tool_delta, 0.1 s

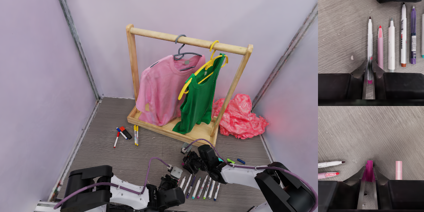R 153 846 357, -61 65 45, 60 1 80, 13. L 67 844 246, 37 65 66, 88 -1 -48, 9. Camera 864, 1 73 69, 100 -1 0

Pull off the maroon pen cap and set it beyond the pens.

R500500500500500500487 L499498500501500501491
